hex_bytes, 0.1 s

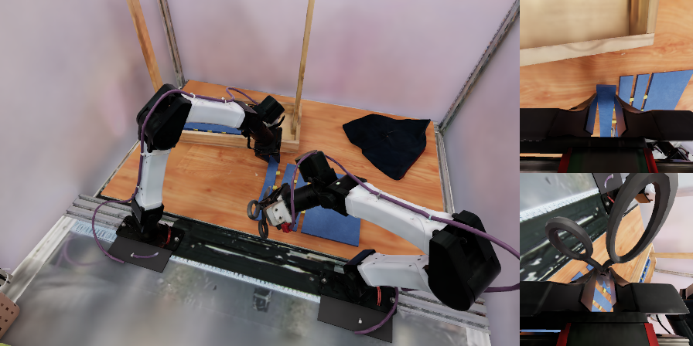R 12 678 441, -86 52 -2, -42 -68 60, 25. L 46 765 701, 37 87 33, 92 -29 -26, 35. Camera 810, 0 77 64, 100 0 0

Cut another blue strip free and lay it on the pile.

7D980E7F1800800800FFF800800800800800800C74
